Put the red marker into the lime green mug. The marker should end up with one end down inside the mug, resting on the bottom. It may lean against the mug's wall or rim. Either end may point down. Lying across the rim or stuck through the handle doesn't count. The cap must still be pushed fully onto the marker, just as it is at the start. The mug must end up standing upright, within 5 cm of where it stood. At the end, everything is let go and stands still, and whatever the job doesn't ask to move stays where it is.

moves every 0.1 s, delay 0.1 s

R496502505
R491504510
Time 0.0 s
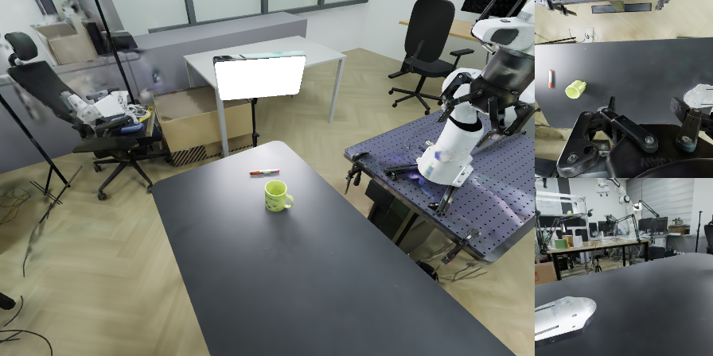C544 R598581366485599501547508412088e693514452

R478511524499502500500
R465516537499503501500
R451523552499504501500
R444527561499504501500
R442530564499504501500
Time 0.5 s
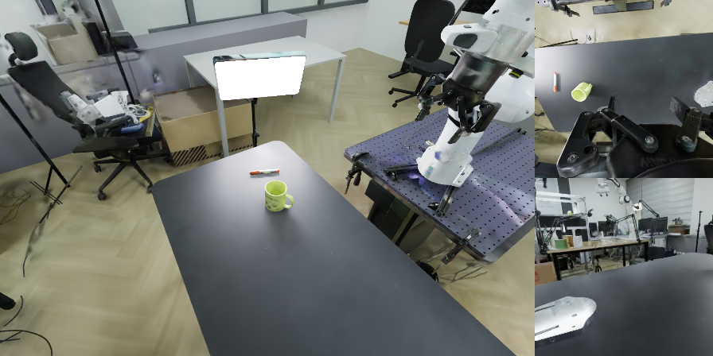C544 R586587379486599501542506409088e692514451

R441532563499504502500
R442534562499504502500
R442534561500504501500
R442535561500504501500
R441536560500504501500
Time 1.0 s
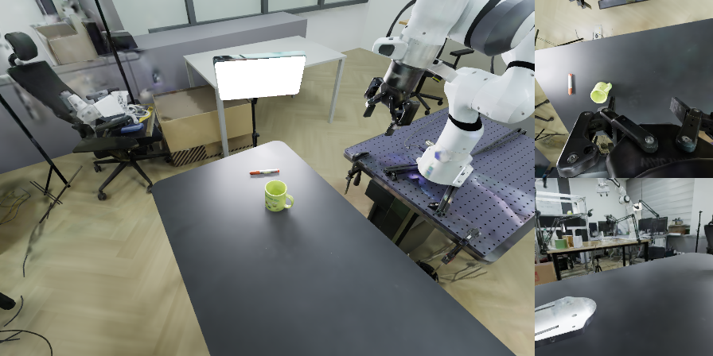C544 R567598402485599499535504407088e686512449

R440538560500504501500
R440538560500504501500
R439539560500504501500
R437539559501505500500
R437541558500505500500
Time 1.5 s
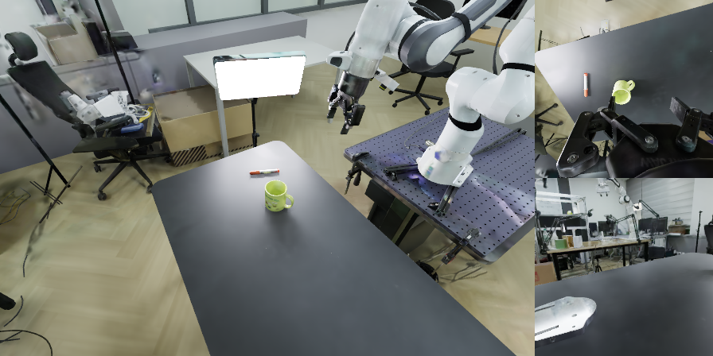C544 R545615428484599499528503404088e666510445

R436543556499505500500
R437546554499505500500
R437549554499505500500
R439553552499505500500
R439557550499504501500
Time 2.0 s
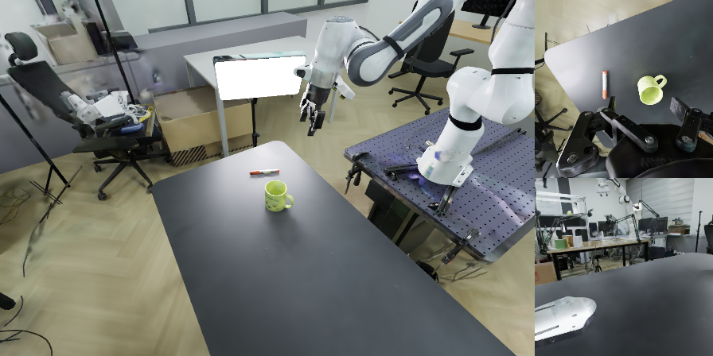C544 R526633449485599498520502402088e641515442

R442562548499504501500
R445567545499505501500
R452569537499505501500
R457570529498504501500
R466561518498503501500
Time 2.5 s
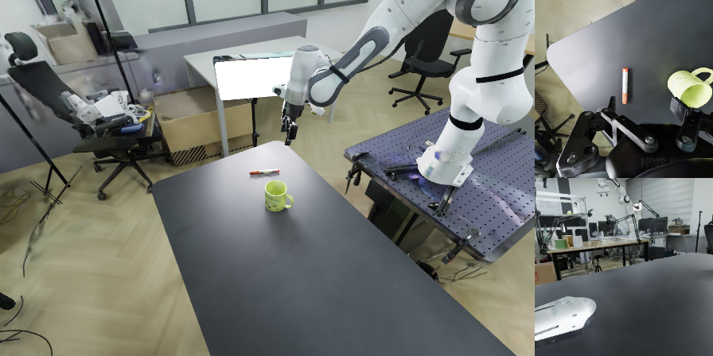C544 R511658466485599499513501401088e616528441

R473553510498502502500
R480536504
R485522500
R488508499
R490499499
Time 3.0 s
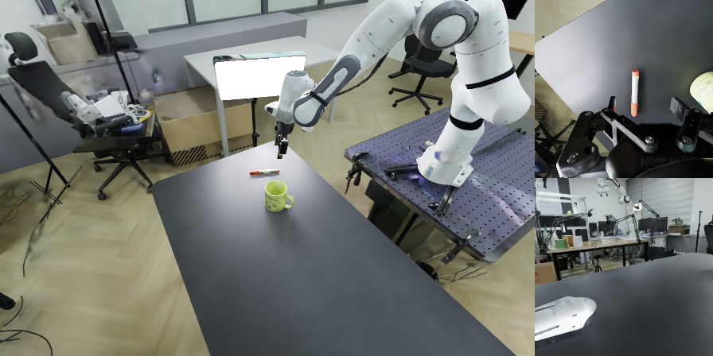C544 R506675469486599499511501401088e605539443

R491496499
R492496499
R493497499
R494497499
R495497499
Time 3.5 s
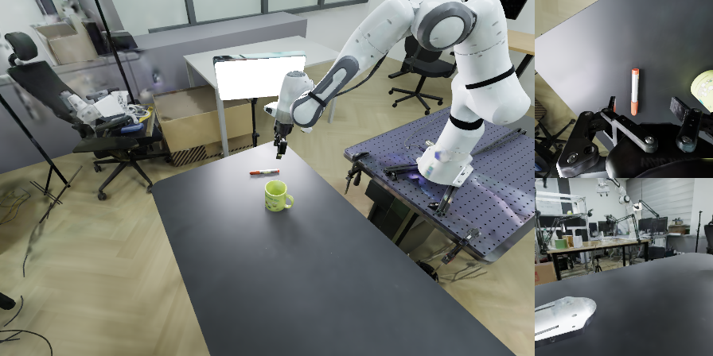C544 R505674469484599498511500401088e604539443

R496498500
R498499500
hold
hold
hold
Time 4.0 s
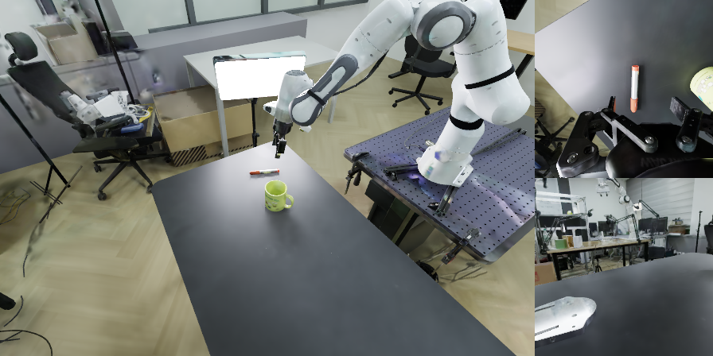C544 R504673469483599498511499401088e604540444

R500506500
R500511501
R499527501500499500500
R498541502
R497550503501498500500
R496552503
R495547503501499500494
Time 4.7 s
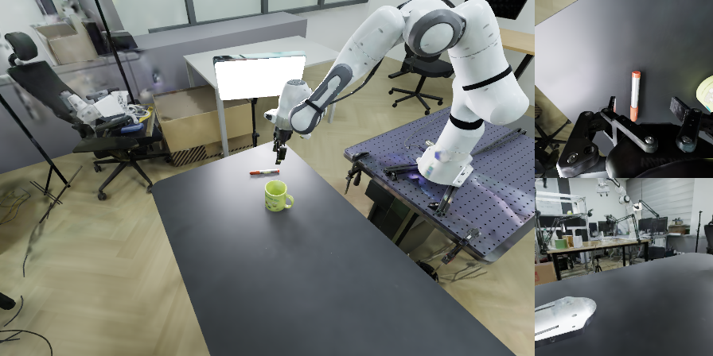C544 R505686469483599497513500401088e600546446

R495540502500499500494
R495530501500499500487
R495523501500500500493
R495515501500500500487
R496510500500500500493
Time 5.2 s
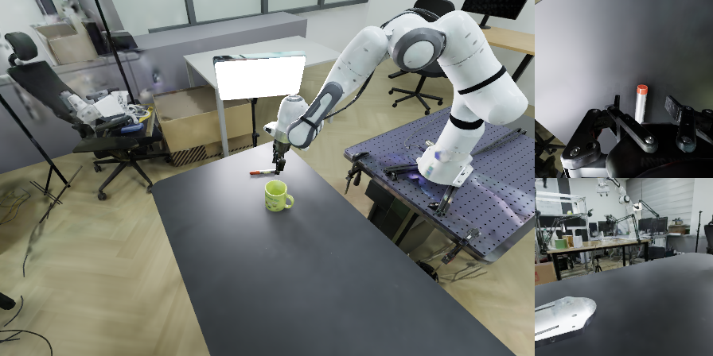C544 R504698469484599498513500401075e595555447

R496506500500500500494
R497503500
R498502500
hold
hold
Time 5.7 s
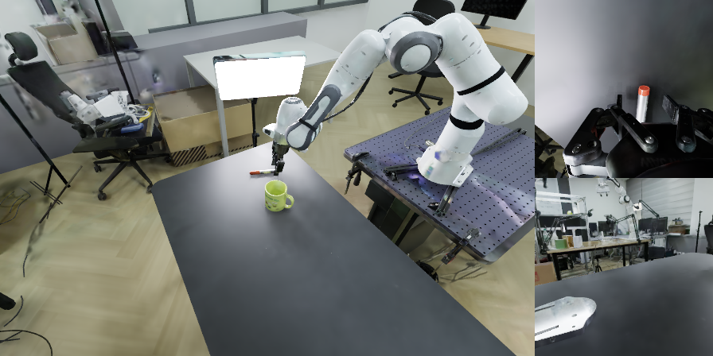C544 R504699469484599498513500401068e594556447

hold
R500501500500500500460
R500501499500500500460
R500500500500500500460
R500500500500500500460
R500500500500500500461
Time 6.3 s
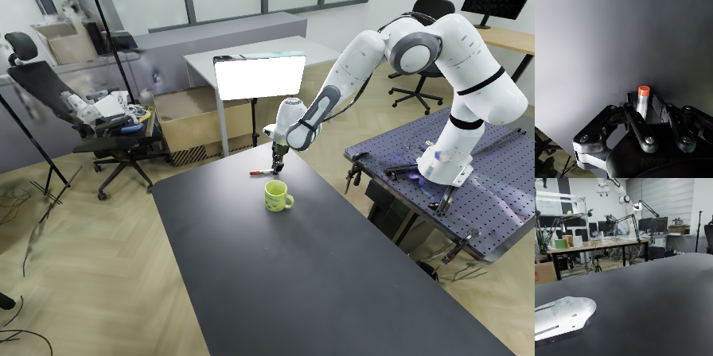C544 R504700469484599498513500401027e594557447

R500500500500500500472
R500500500500500500484
R500500500500500500484
R500500500500500500484
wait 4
R500492500
R500485499
R501473497496505496490
R503461495493510491490
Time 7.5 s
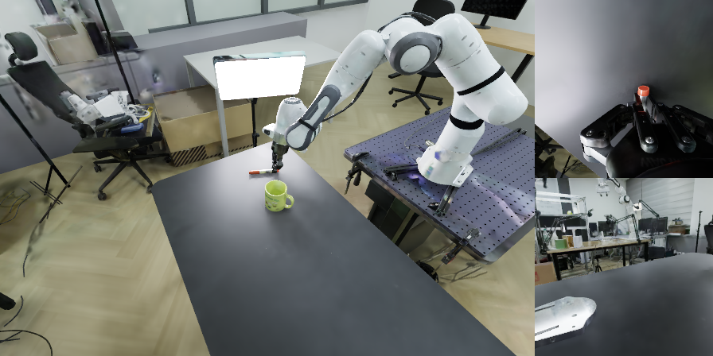C544 R503699469484599497513500401016e594556448

R505448491488517484490
R506439488486522480490
R506436484485524478490
R507438481485525477490
R507444477485525477490
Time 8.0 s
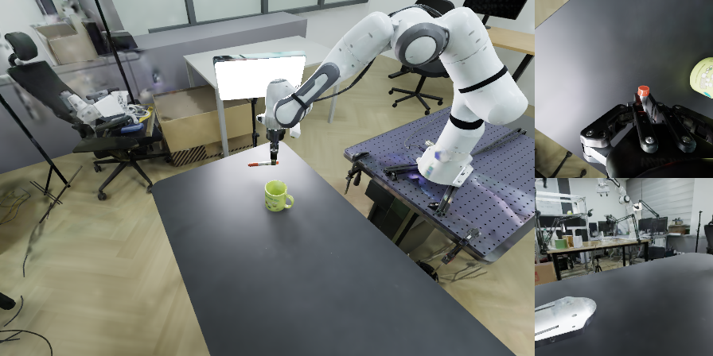C544 R503682465501598482490482402016e597551449

R506448475485525477490
R506452474485525477490
R505454473486525476490
R503457471486525476490
R501461468485525476490
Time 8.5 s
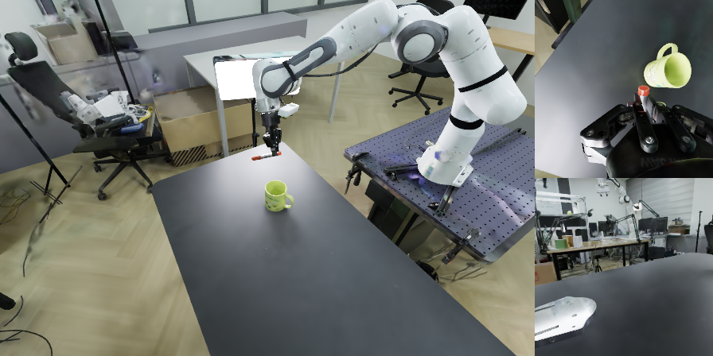C544 R504660453519588456450470418016e597551452

R501465465485525476490
R501467463485525475490
R502469460485525475490
R502470458485524475490
R503473455485524475490
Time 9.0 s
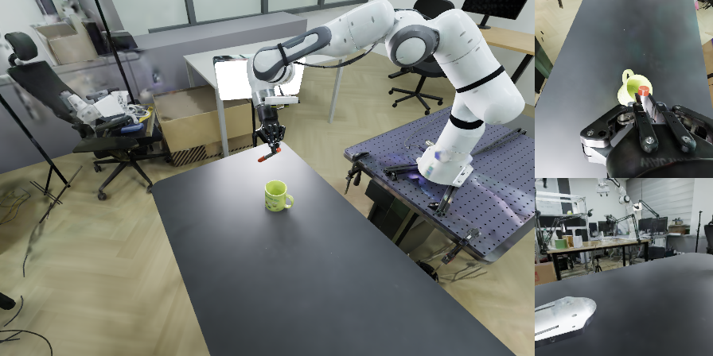C544 R504647437523569431420473446016e596554455

R504476452484524474490
R506483453485523475490
R510490454486521476490
R512497460488518478490
R512500466490515481490
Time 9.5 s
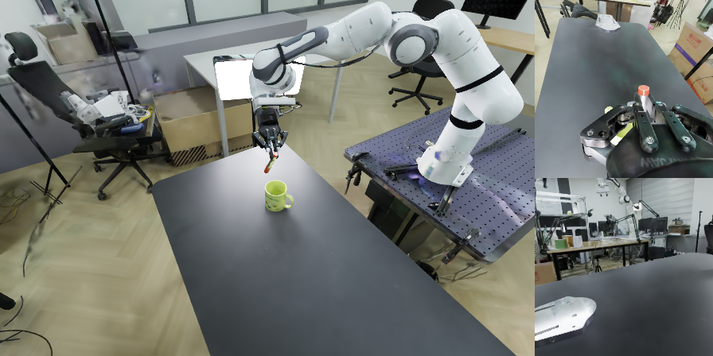C544 R502642422517549415405486473016e596555456

R511501476494512485490
R510500484496509488490
R509498491499506492490
R509496496500504494490
R509495498501503495490
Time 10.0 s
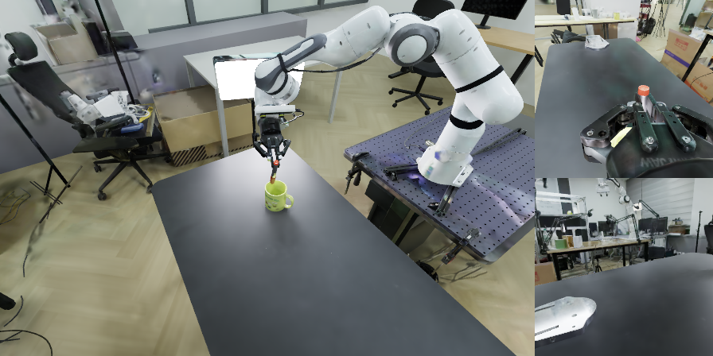C544 R503644414512540409401496485016e596555455

R509494498501502495490
R509494497501502495490
R509494497501502495490
R508495497501501496490
R507497499
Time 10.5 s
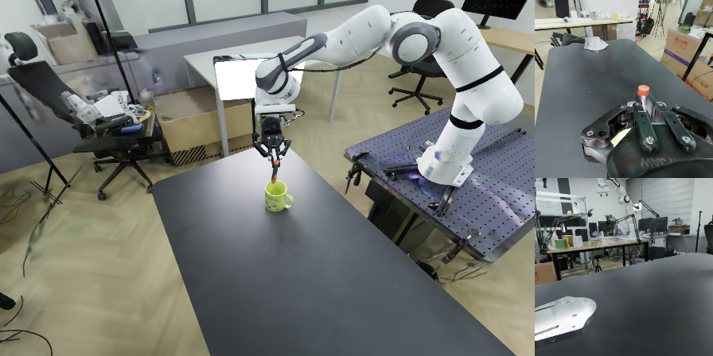C544 R503643414512539409401499486016e596554455

R505499500
R503502500
R501503500
R500503500
R499502501
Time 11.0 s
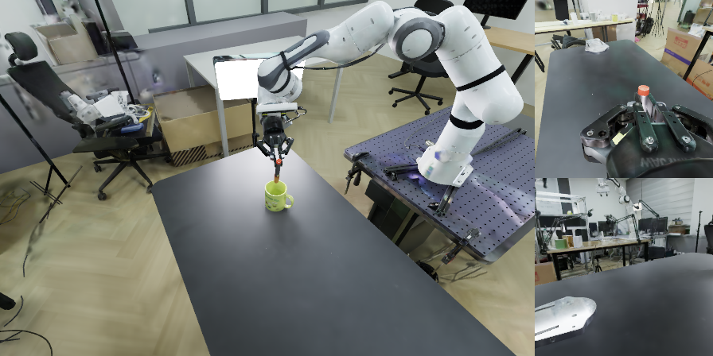C544 R505642413512539409401501487016e597552455

R499502501
R499502501
R499507501
R499513502
R499529504
R499544505
R499554506
R498557507
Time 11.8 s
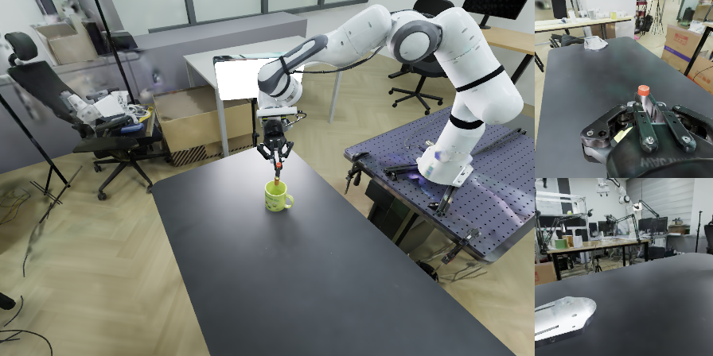C544 R505648414512540409401502488016e596554455

R495551507
R493545508499498502490
R492535507499498503490
R493528507499498503490
R494520505499498503490
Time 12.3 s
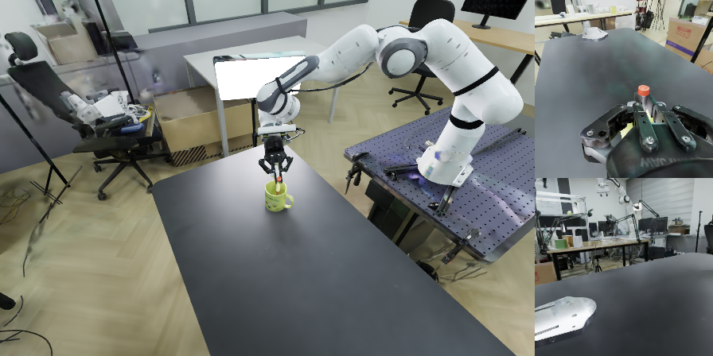C544 R506666416512540409401503488016e592564456

R494515504499498503490
R494510503499498503490
R495507503499498503490
R496505503499498502490
R496505503
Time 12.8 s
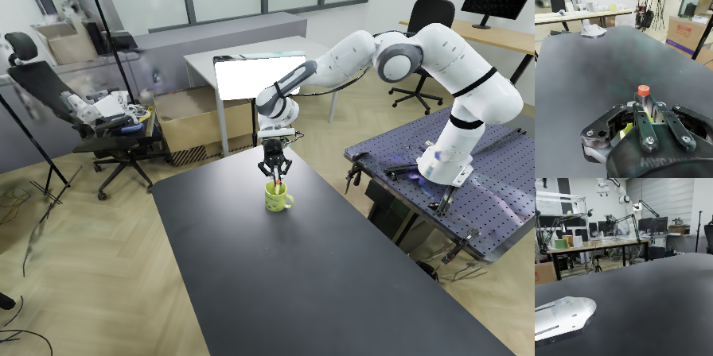C544 R505668416512541409401502488016e591568457

R497505502
R497505502
R498505502
R499503502
hold
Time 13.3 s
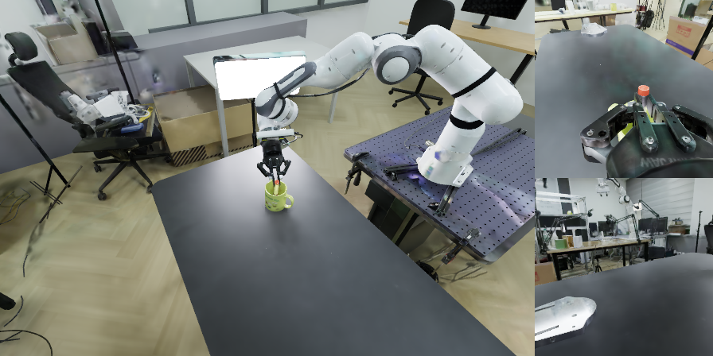C544 R504669416512541409401501487016e590569457

R501498500
R502497499
R502497499
R502498499
R502499499
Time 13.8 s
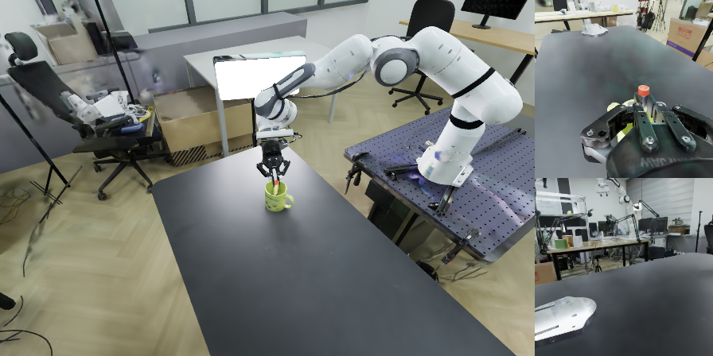C544 R504670417513540409401501486016e590571458

hold
hold
R501499500500500500519
R501499500500500500519
R501499500501500500519
R501499500501500500512
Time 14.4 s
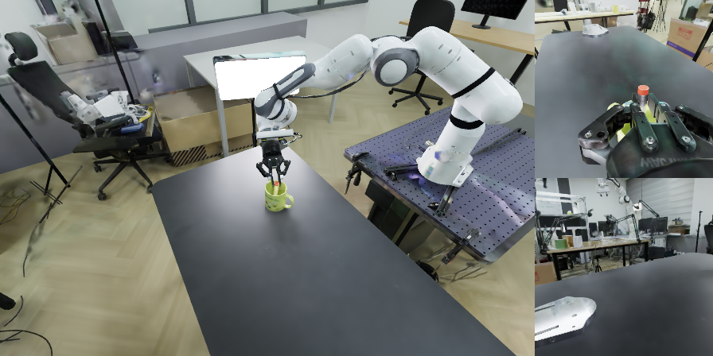C544 R504670417513540409401501486034e590571458

hold
hold
hold
hold
hold
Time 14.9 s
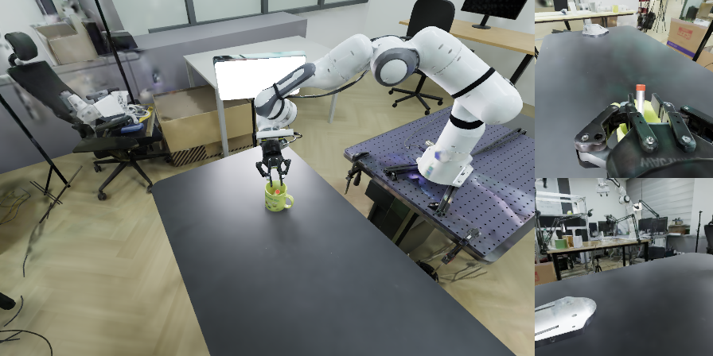C544 R504669417513540409401500486035e590570458

hold
hold
R501499503500501500522
R500496507500501500522
R498485516500501500529
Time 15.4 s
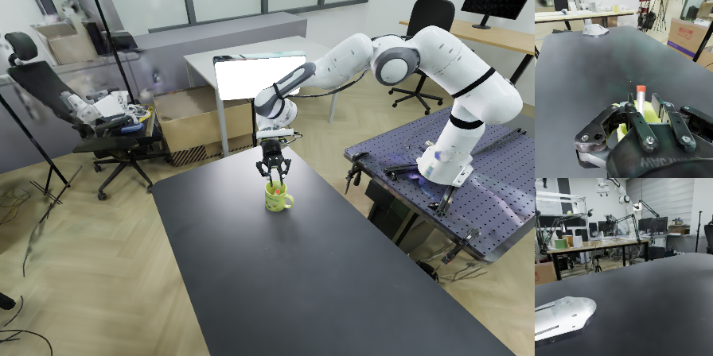C544 R504669417513540409401501486047e591569458

R497475525500501500518
R497461531500501500516
R497451533499501499509
R497448529499501498515
R498450523499500498508
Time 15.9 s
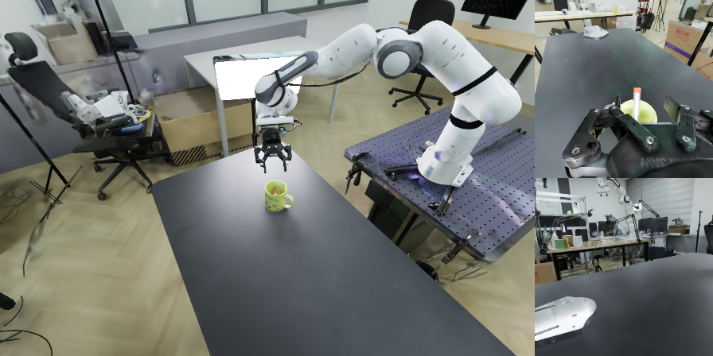C544 R503658425512541409401499487073e592565460

R499463515500500498515
R499475509500500498508
R499488505500500498508
R500496503
R501500502
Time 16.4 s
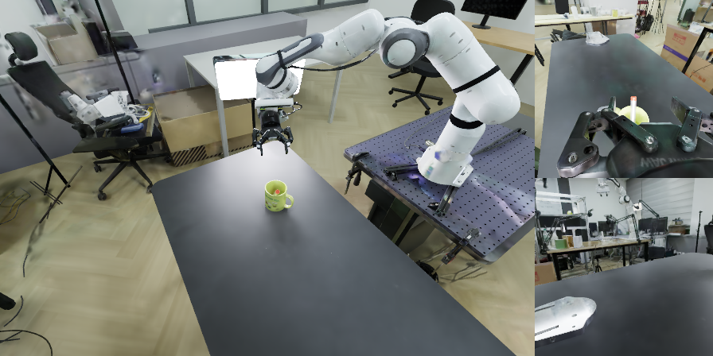C544 R502645430512541410401498486088e595559462

R501501502
R501501502
R500501503
R499501502
R498501502
R498501501
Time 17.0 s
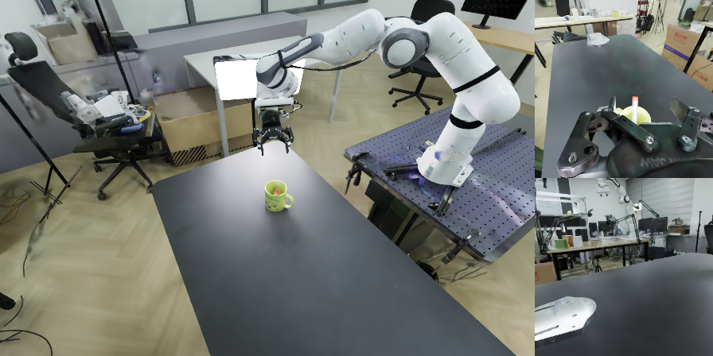C544 R503645430512541409401500487088e595559462

R498502500
R497502500
R497501500
R497500500
R497500500
R498499500
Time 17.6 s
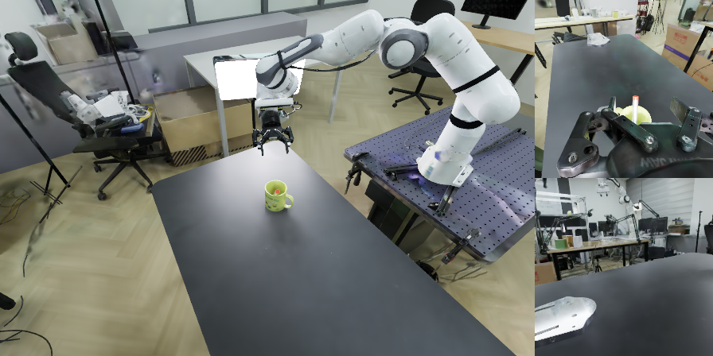C544 R503646430512540409401500487088e595560462

hold
hold
hold
hold
hold
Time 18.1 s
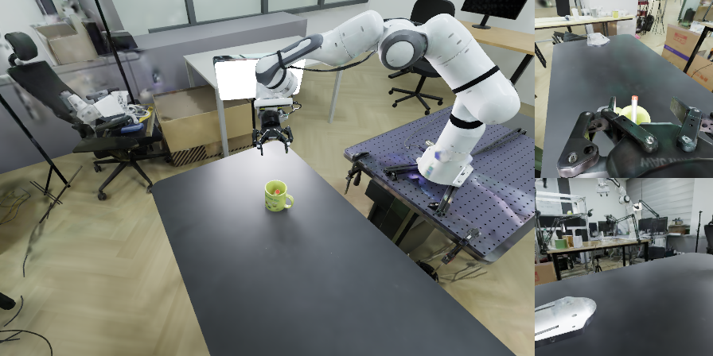C544 R502646430513540409401500486088e595560462

hold
hold
hold
hold
hold
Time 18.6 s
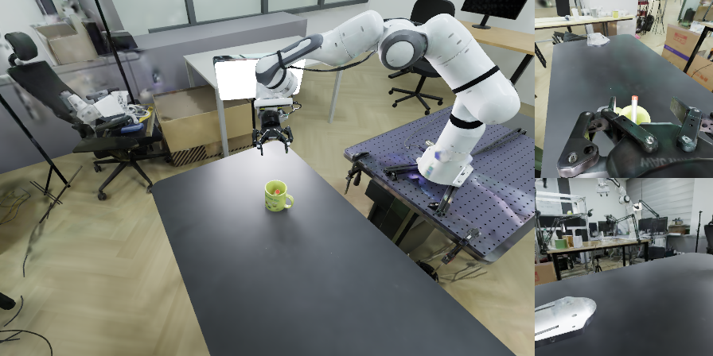C544 R502646430513540409401500486088e595560462

hold
hold
hold
hold
hold
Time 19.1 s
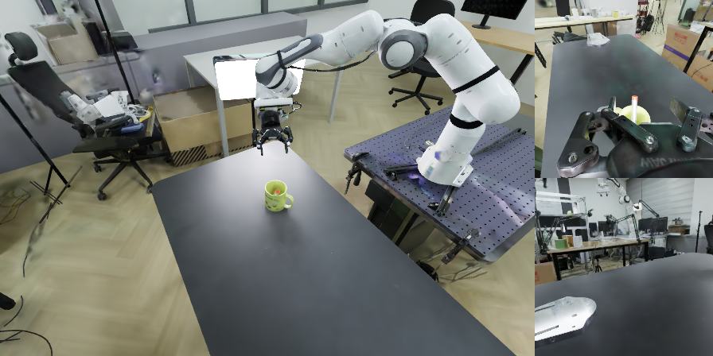C544 R502646430513540409401500486088e595560462

done
